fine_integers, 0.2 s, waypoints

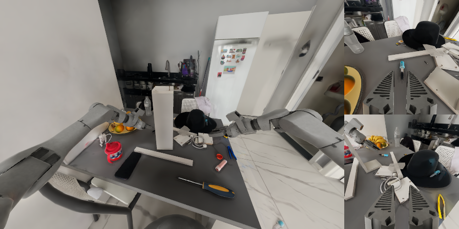R 581 -257 99, 55 52 -65, 71 -70 5, 51. L 702 190 62, 56 -49 -67, -65 -76 0, 45. Base. Camera 39 26 524, 89 -1 -46, 0 -100 0
58127,-25723,9884,-24011,-10410,-11382,5131,70161,19033,6161,24687,-9143,11043,4466,0,0,0

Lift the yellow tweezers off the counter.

62553,-34252,7970,-25758,-7786,-11516,5206,70168,19036,6148,24691,-9148,11046,4636,-8,5,-6
